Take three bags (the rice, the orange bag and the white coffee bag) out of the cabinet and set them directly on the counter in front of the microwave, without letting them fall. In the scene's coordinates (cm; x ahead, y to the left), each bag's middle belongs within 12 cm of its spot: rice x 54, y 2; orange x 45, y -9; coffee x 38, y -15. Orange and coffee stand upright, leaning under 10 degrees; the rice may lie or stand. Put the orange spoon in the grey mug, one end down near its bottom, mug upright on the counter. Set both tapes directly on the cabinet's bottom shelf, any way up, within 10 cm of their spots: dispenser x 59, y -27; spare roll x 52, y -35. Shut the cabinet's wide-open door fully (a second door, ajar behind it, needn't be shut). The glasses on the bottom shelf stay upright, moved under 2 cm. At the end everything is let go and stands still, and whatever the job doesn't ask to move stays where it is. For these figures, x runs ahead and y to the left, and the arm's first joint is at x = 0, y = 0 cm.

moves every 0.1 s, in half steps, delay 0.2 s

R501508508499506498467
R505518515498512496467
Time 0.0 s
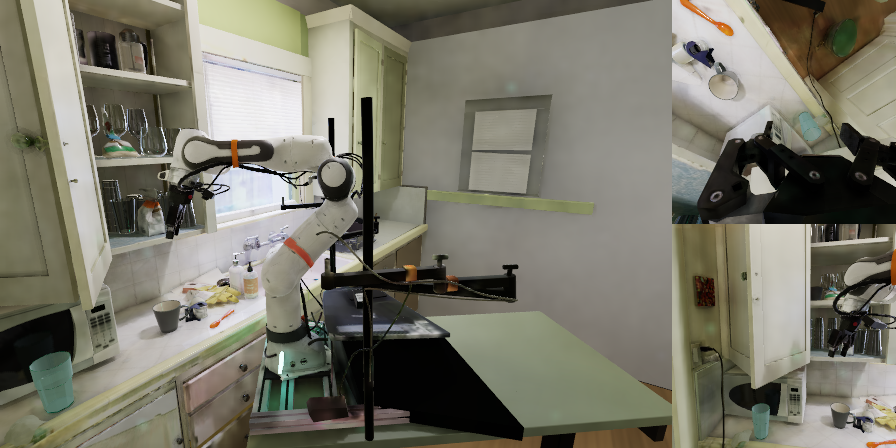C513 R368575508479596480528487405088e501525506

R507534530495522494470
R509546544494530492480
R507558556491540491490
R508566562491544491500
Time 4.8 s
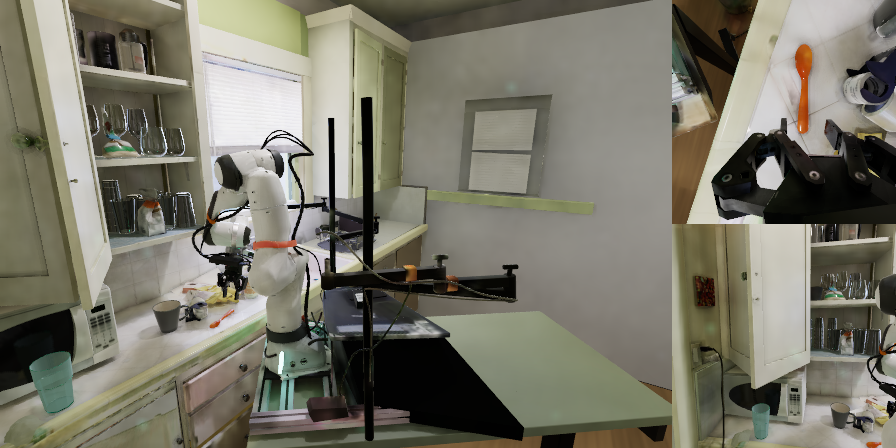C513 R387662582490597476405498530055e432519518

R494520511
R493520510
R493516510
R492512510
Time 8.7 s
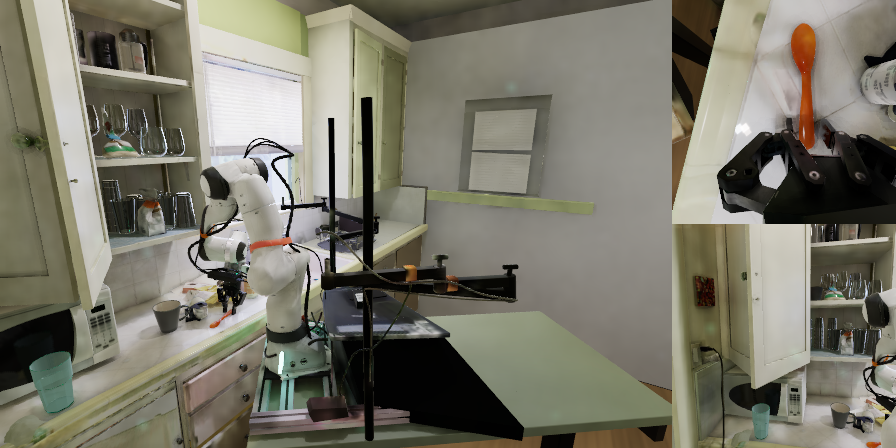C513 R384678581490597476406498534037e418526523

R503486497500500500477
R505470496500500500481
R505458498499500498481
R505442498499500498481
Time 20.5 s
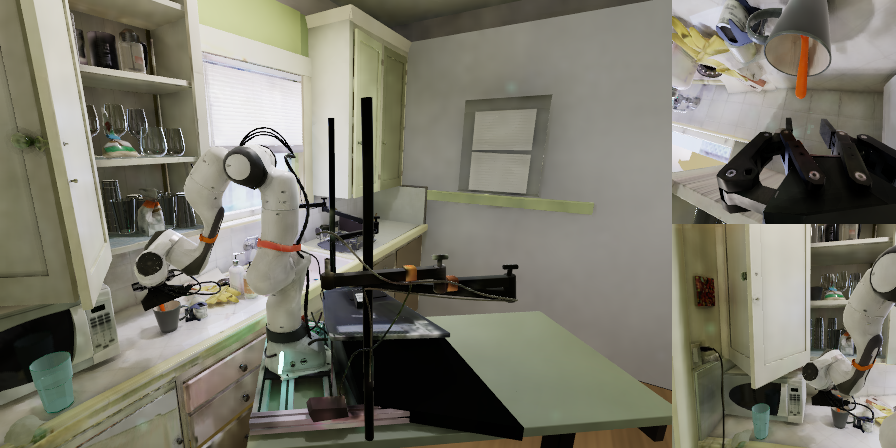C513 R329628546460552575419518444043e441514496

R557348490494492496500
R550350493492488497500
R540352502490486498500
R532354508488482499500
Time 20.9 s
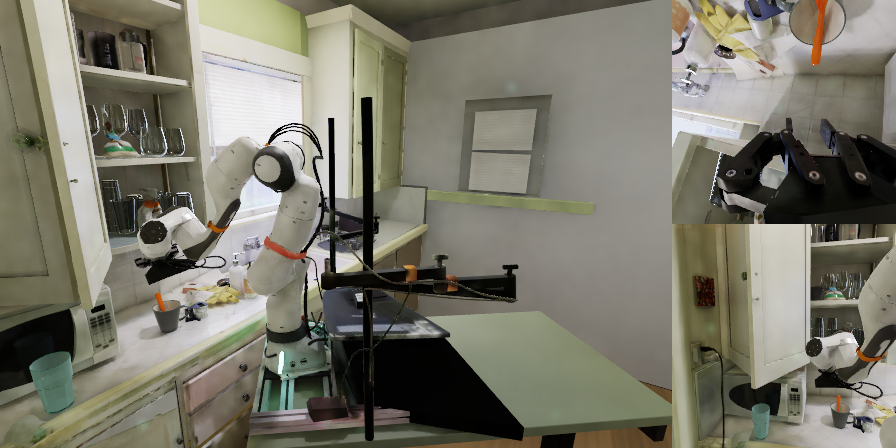C513 R336604546460553574420520443043e463513487

R518358516488480497500
R508362523486478498500
R498362529485474500500
R489362534485472500500
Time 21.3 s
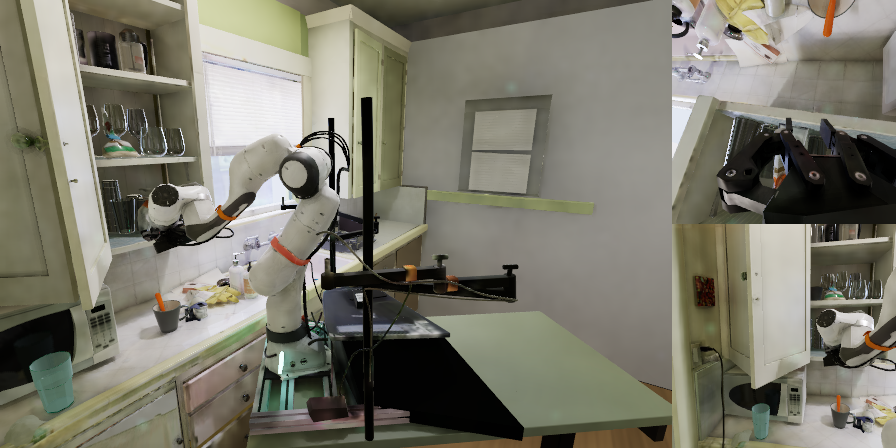C513 R341581549456555570424518438043e481516485

R484364538484468503500
R481366537484466503500
R481376535483464506500
R482384534484464507500
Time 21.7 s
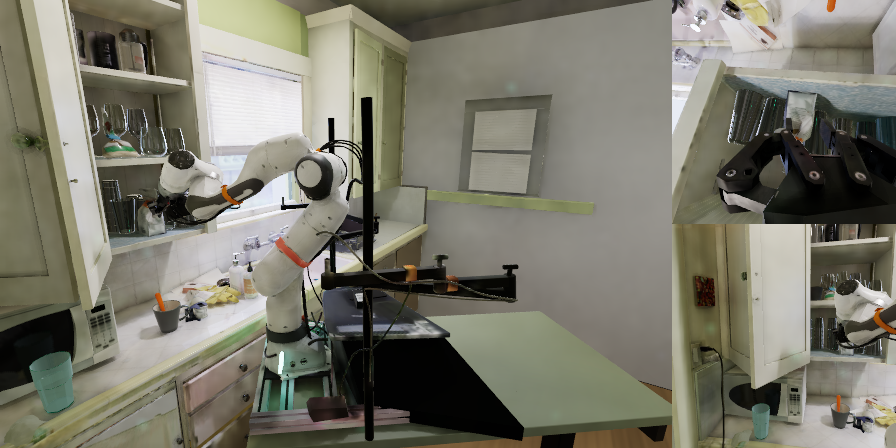C513 R342560555447559562432514428043e491519491

R483398530484466509500
R484410527484468509500
R482430519487472506500
R482446514488478503500
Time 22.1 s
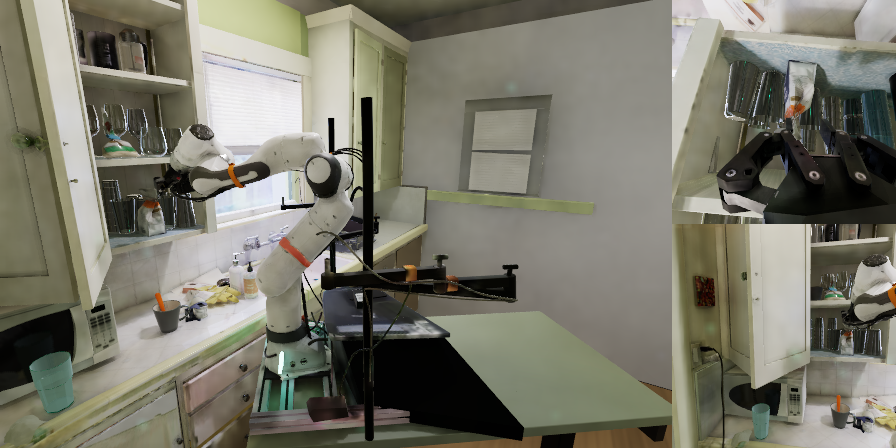C513 R342542561436559549443506418043e496522500

R484470507491484500500
R486486502495490498500
R487496499497492497500
R488500499497494497500
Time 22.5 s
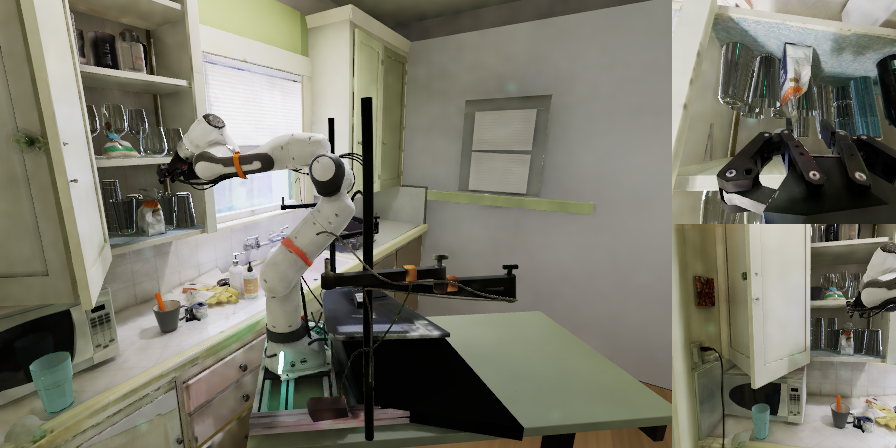C513 R341534563430558541451501413043e498523506

R489502500497494497500
R489502500495496498500
R489500500497496497500
R492500501
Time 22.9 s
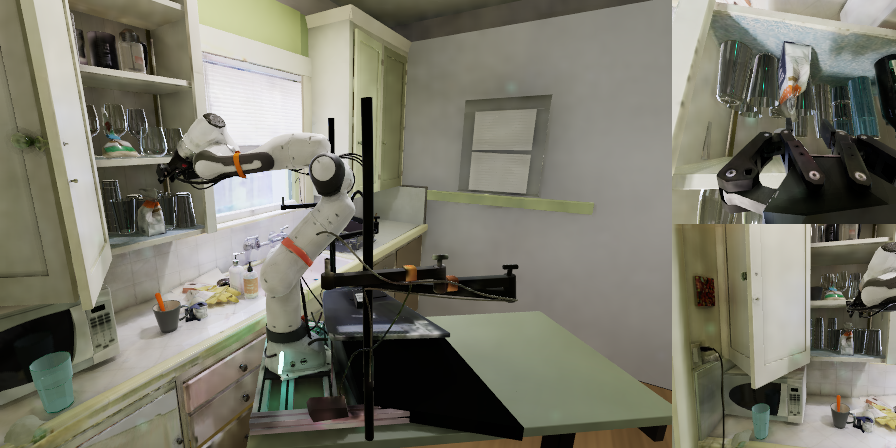C513 R341534563429559539452501412043e498523507

R493500503
R493500503
R495502504
hold
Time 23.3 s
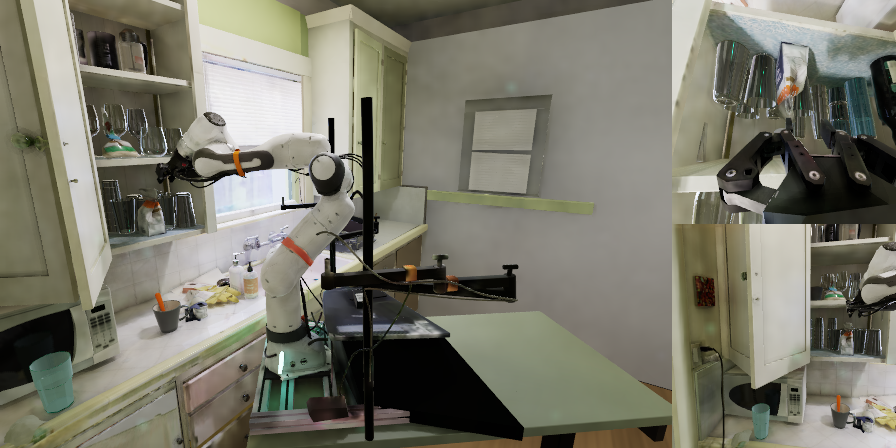C513 R340534563429560537454500411043e497523509

hold
hold
hold
hold
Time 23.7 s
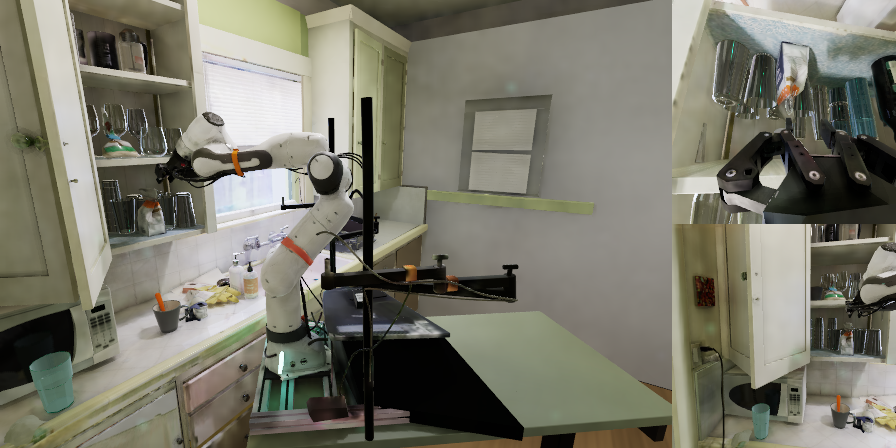C513 R339534563429560537453500412043e496522509

R495504504501504502523
R487508510501506502523
R473518519502510505520
R460524529504516509511
R446530537505520511500
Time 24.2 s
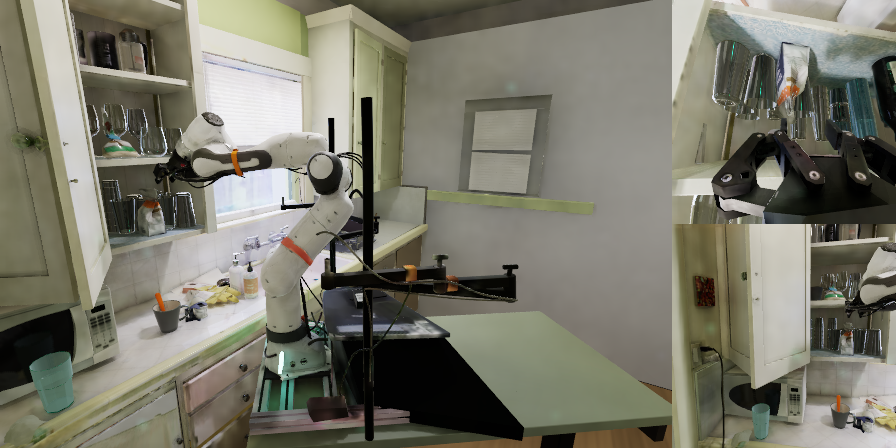C513 R339535564430560538453500412059e495522508

R441536540508522512500
R438538537509520509500
R436538538509516509500
R439534536506512508500
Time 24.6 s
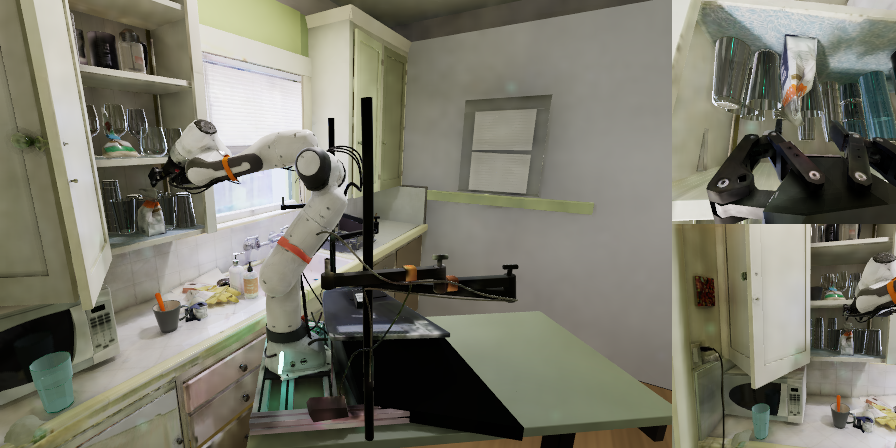C513 R333539569431558544446500416066e488518506

R441530535506510508500
R449524532505508506500
R453520528504504505500
R466510517502502505500
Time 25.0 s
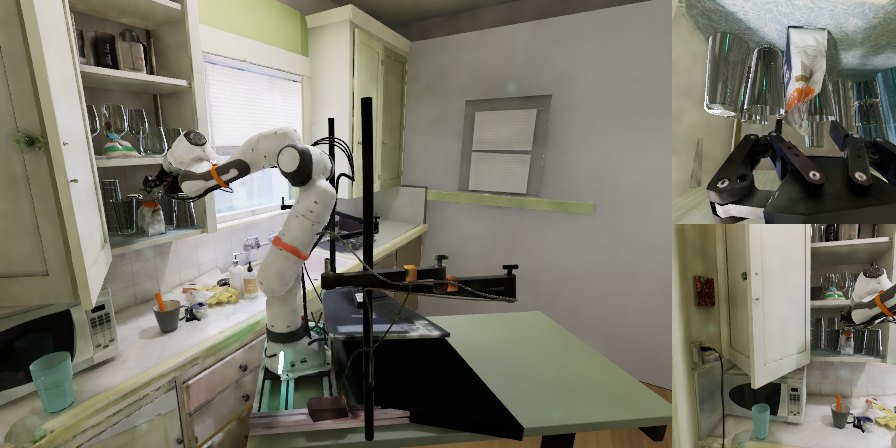C513 R325545574432555549442500419066e477514504

R469506514502502505500
R475504513501502506500
R477504512501502506500
R479506512501500506500
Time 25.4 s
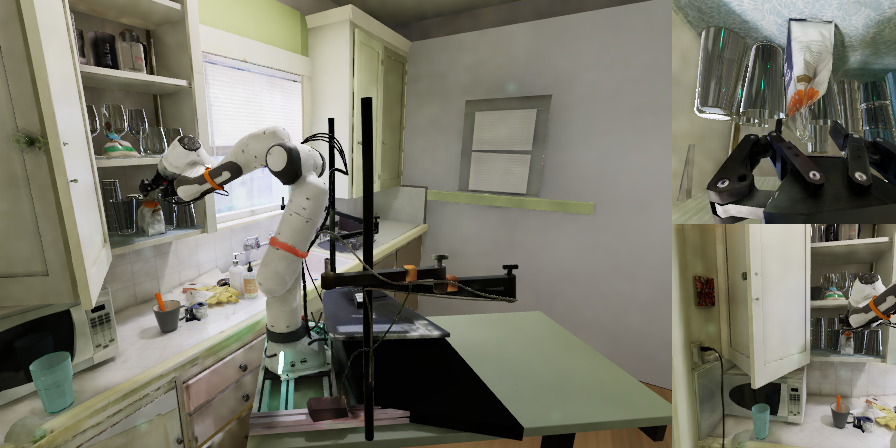C513 R320548577433555550441501420066e470513504

R479506512501500506500
R480506509501500506500
R480504509501500506500
R481504506501500506500
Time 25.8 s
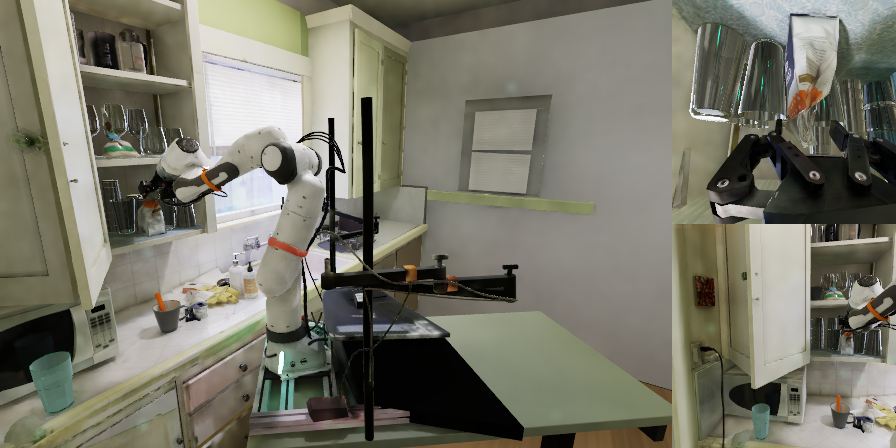C513 R318550579433555550440501420066e467513504

R485502505501500506500
R490498502501500506500
R492496501501500506500
R493496499499500507500
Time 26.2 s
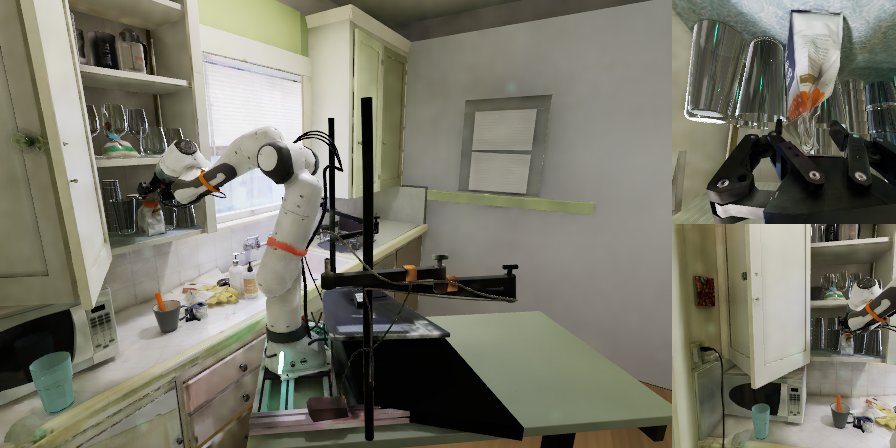C513 R316551580433555551440502420066e465512505

R495496498499500507500
R495496498499500507500
R497498499
hold
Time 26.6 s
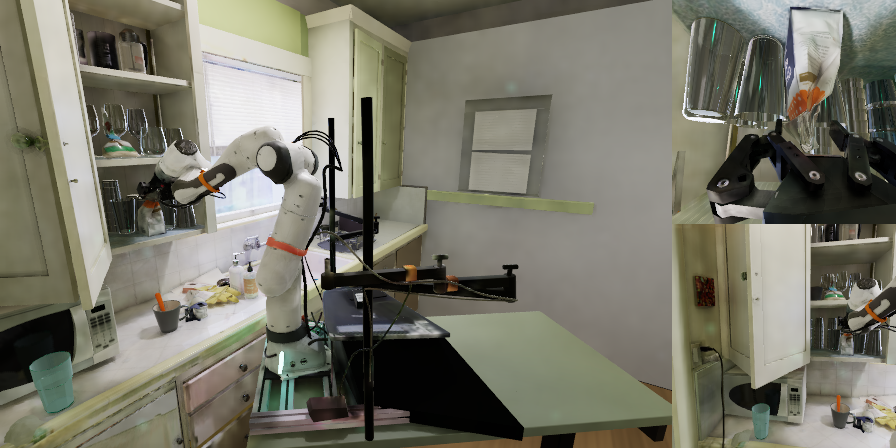C513 R316551580433554550440501420066e464512505

hold
hold
R503502497
R503502497
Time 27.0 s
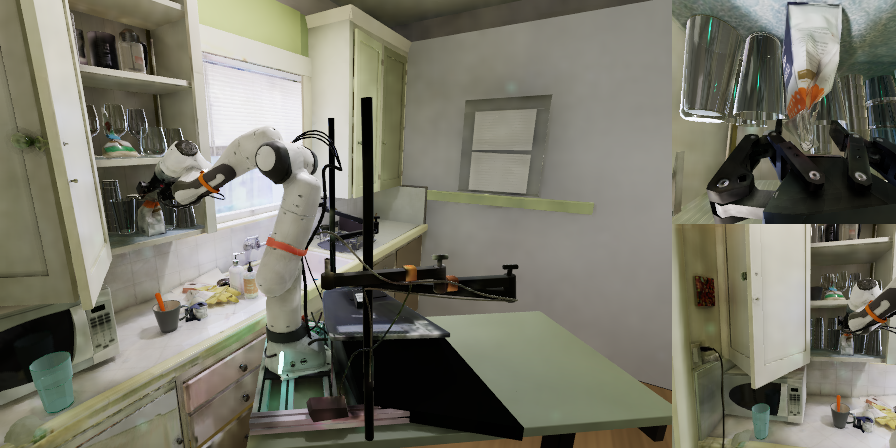C513 R315550581432553550440499420066e464512505

R503502497
R503502497
hold
hold
hold
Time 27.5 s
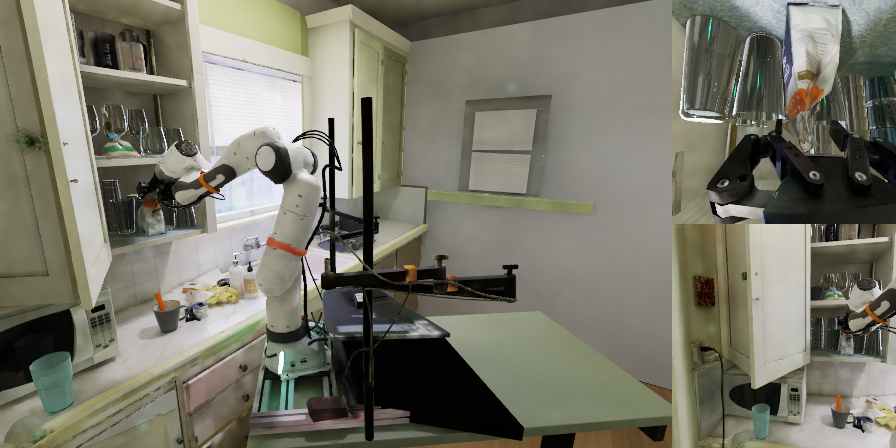C513 R315551580432553550440500420066e464512505

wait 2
R502498499500500500460
R502498499500500500460
R502498499500500500460
R502498499500500500460
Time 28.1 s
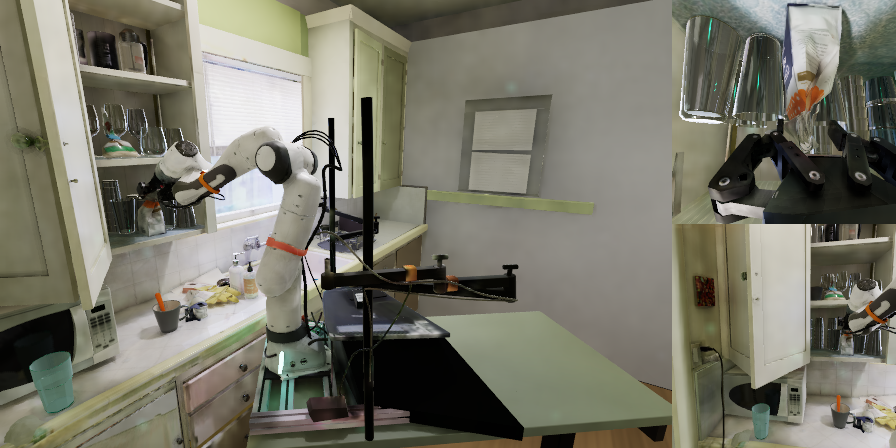C513 R315551580432553550440500420058e464512505

R502500499500500500460
R501500497500500500465
R501500497500500500466
R501500497500500500466
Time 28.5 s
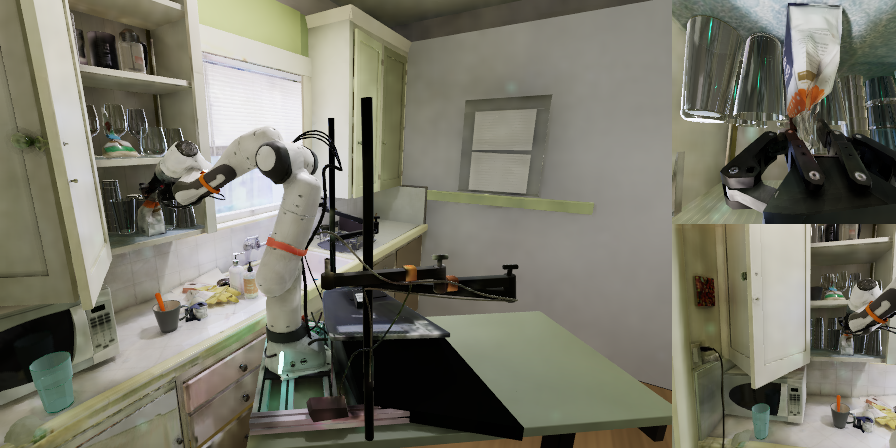C513 R315551580432553550440500420034e464512505

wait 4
R499496498
R498494496
R499486492
R500480489
R506472484
R513464479
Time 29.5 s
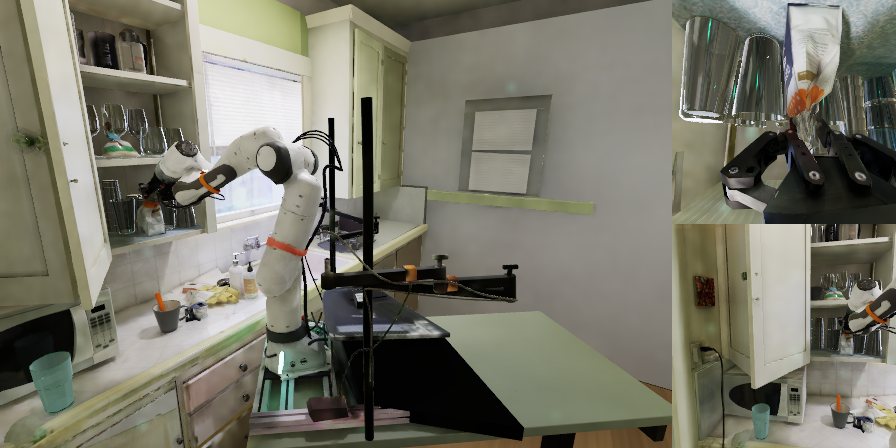C513 R315551579431553550441500419034e465512504

R524458471
R534456467
R544454461
R552452455
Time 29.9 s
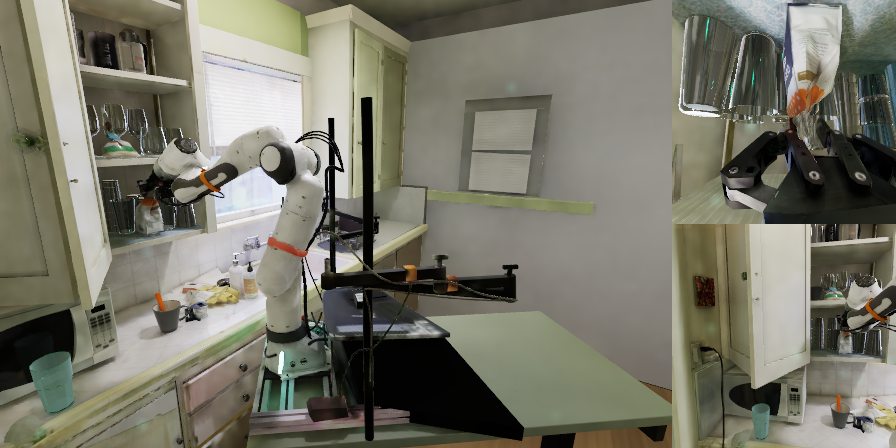C513 R316547576431553550441499419034e468513503

R563452450
R571452444
R558464459
R565474460501506497490
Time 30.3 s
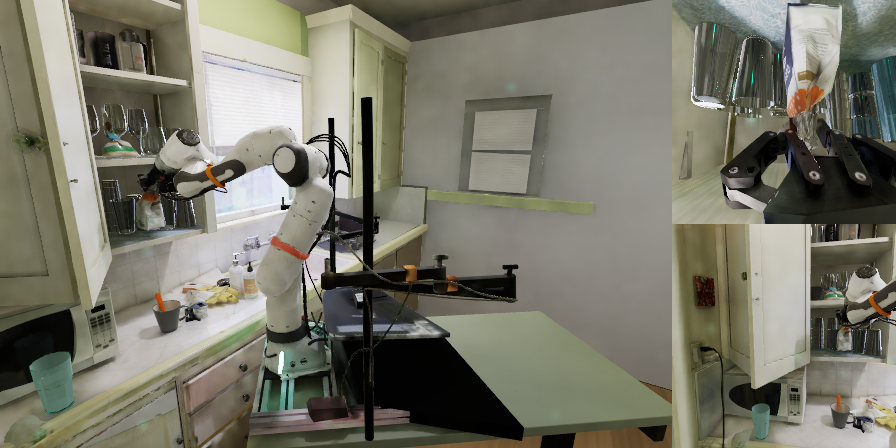C513 R322541569431553550441499419034e476514501

R570484460501508497490
R572488459499508498490
R579488456500508500490
R580488458500508500490
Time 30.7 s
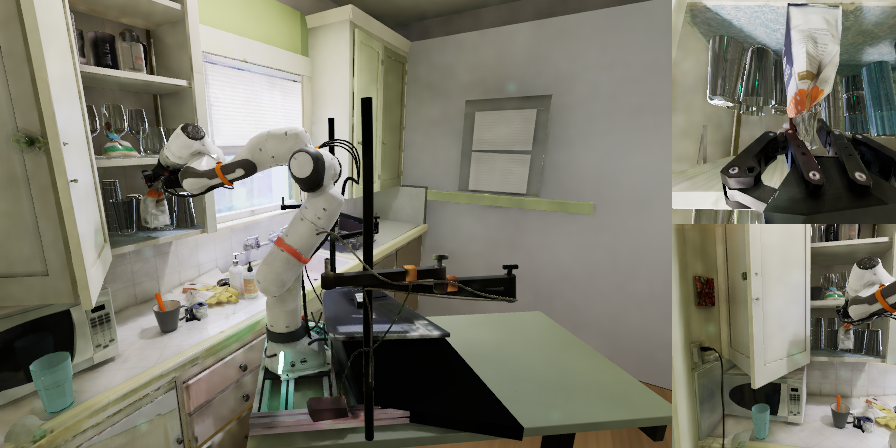C513 R331538561432553551439500420034e487517498

R573490463500506500490
R565490469
R554492474500506500490
R546492480
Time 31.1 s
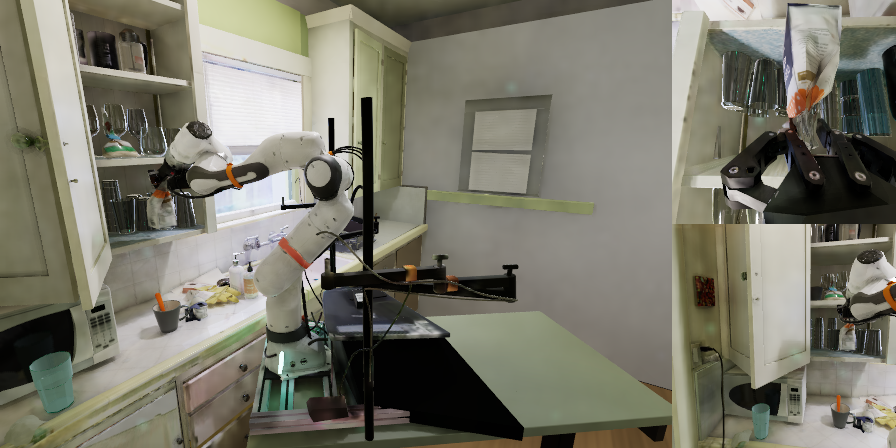C513 R341537554434553553437500422034e497522494

R537492484
R528492490
R520492495
R515492495
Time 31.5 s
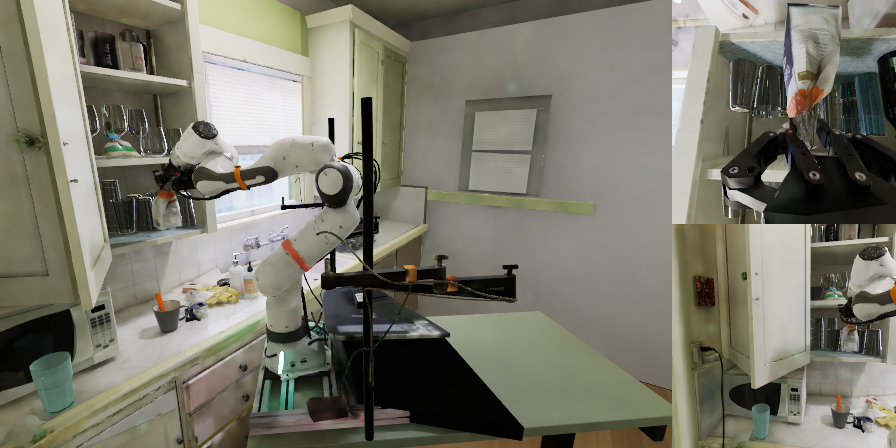C513 R347537551435552555436500423034e503526492

R515490495
R516490493497504499490
R518490492
R515490493
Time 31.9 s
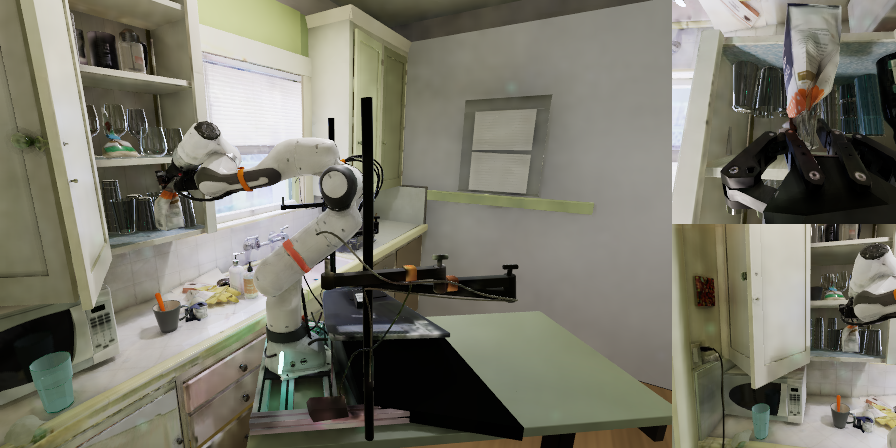C513 R350537549435552555436500424034e506528491

R510490498
R506492499
R503492501
R501492502
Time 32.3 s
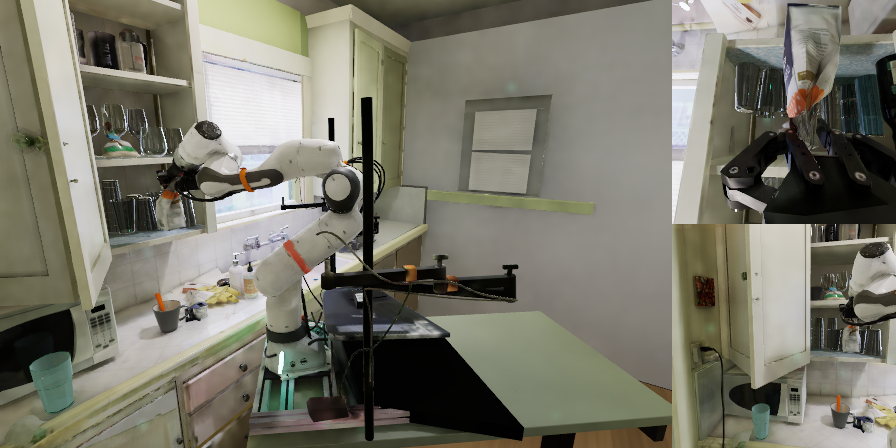C513 R352536548435552556435501424034e507529491

R501492502
R498490501
R498490501
R496492502
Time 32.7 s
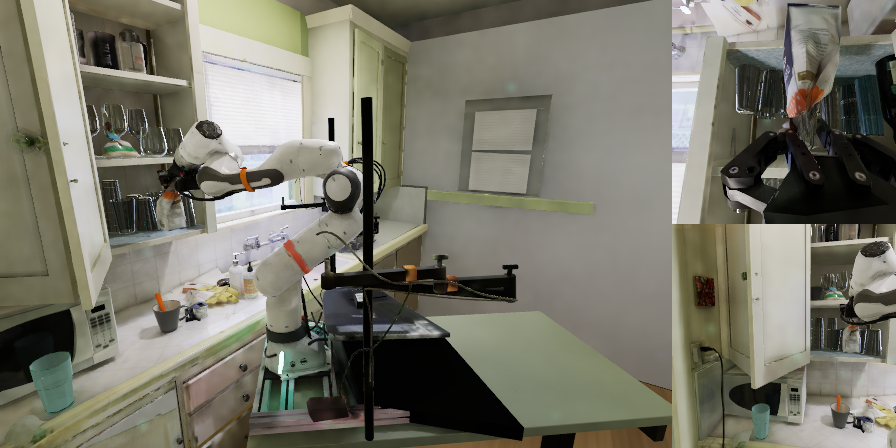C513 R352537548436553556434499425034e507529491

R496496502
R496498502
R496500502
R496502502
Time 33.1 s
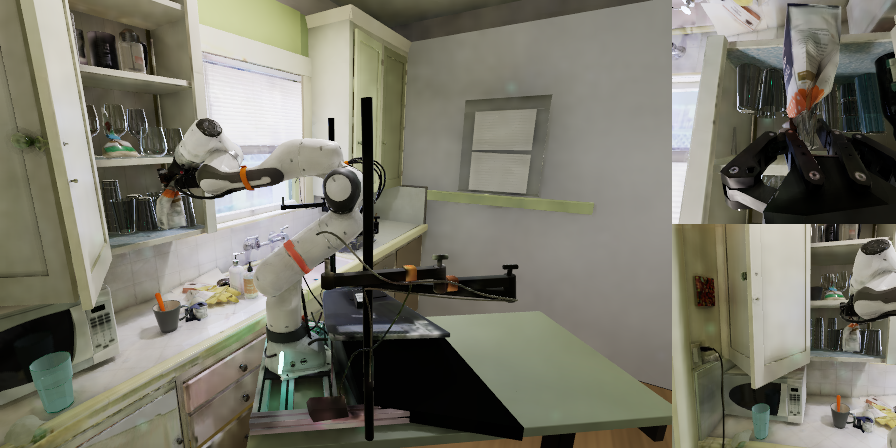C513 R352535548436553556434499425034e507529490

R496502502
R496502502
hold
hold
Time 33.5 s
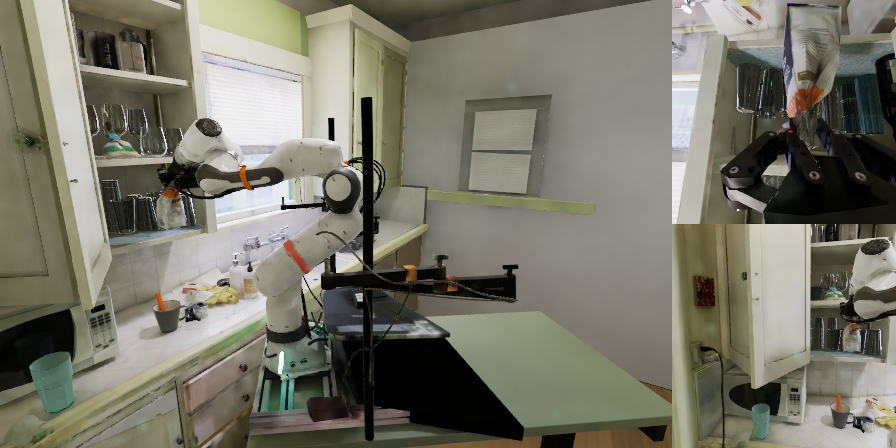C513 R352535548436553556434500425034e507529491

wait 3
R498516495500502500490
R495534489499506498490
R493562479498510496490
R490584474496516495490
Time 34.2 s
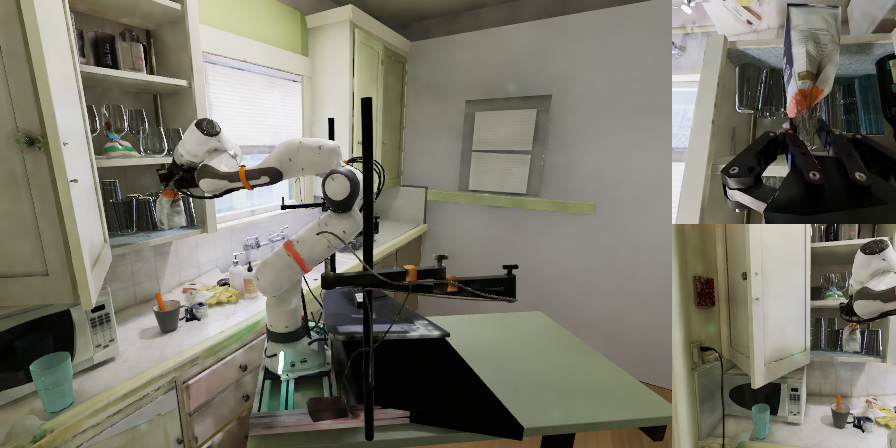C513 R352536548436553556434500425033e506529490

R494578476496516495490
R496582476497518497490
R496584477497518497490
R497588475497520497490
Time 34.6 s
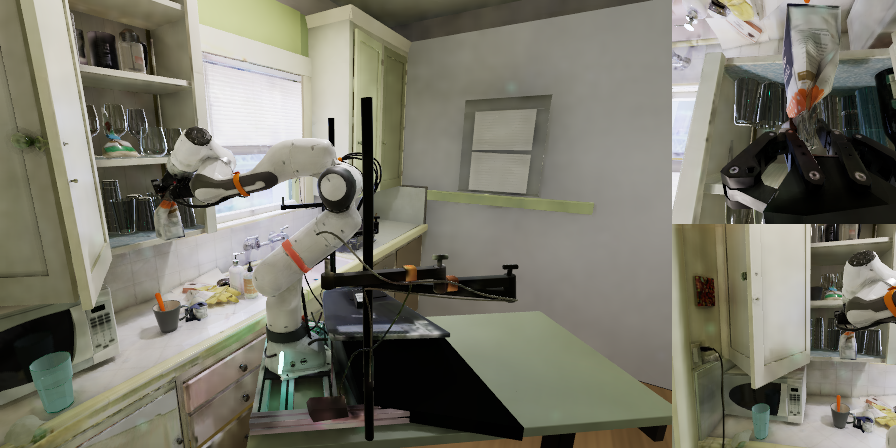C513 R350546545441557557431501428033e504527487

R500592476498520496490
R500594476498522496490
R503596477498522496490
R504572485502518499490
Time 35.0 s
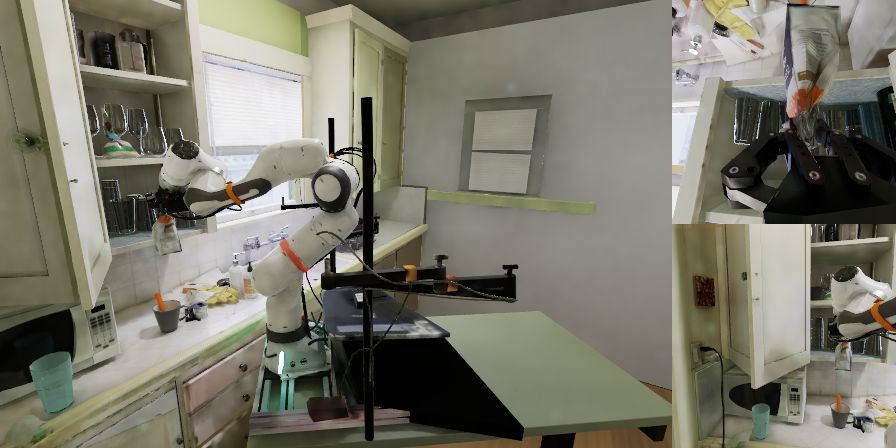C513 R348558540447560560426501433033e500525483

R507572486502518499490
R511576486504520500490
R514586483504522500490
R515570489505518502490
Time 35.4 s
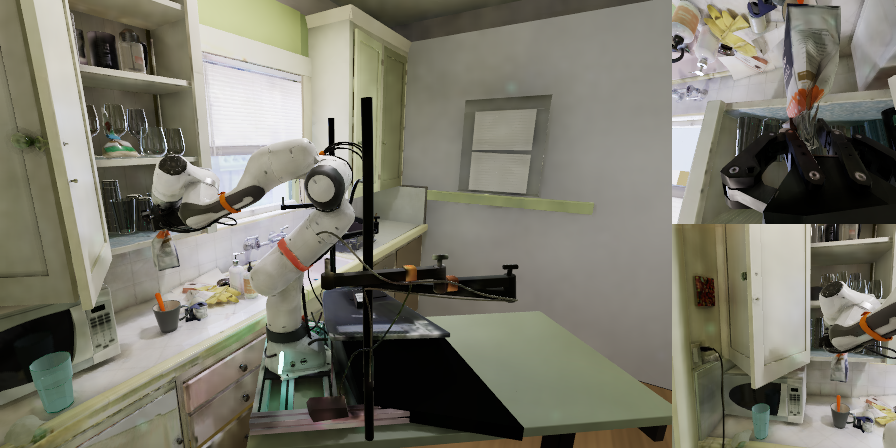C513 R347570536454563563421502439033e495523480

R517572490505518502490
R522574490506518504490
R525584487508520503490
R523568492508518503490
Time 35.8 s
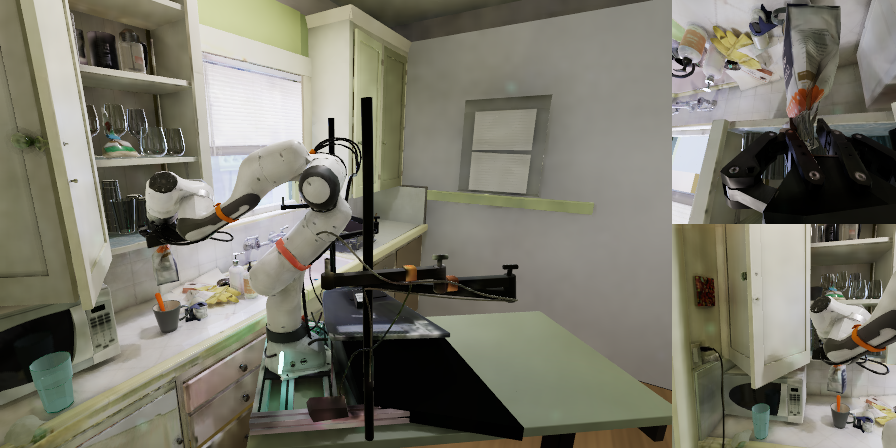C513 R348582532459563566416503446033e491522477

R526570495509518505490
R529572496509520505490
R532582494510522507490
R528566498509518505490
